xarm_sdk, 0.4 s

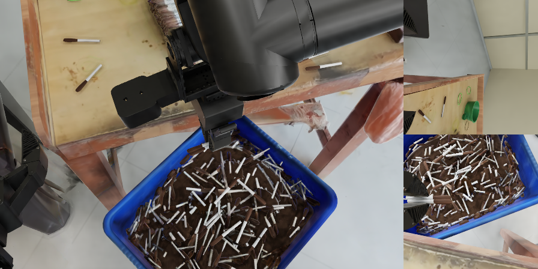R 391 -65 16, -11 -2 -99, 99 4 -11, 8. L 472 234 103, 95 -14 -28, -14 -99 1, 94. Camera 152 51 609, 39 -15 -91, -36 -93 0
right.set_servo_cartesian([391.1, -65.0, 16.3, -173.6, 0.7, 92.3])
right.set_gripper_position(73)
left.set_servo_cartesian([471.6, 233.7, 103.2, 178.8, -73.8, -6.9])
left.set_gripper_position(850)

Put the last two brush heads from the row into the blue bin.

right.set_servo_cartesian([344.7, -45.6, -26.6, -170.3, 0.5, 94.7])
right.set_gripper_position(0)
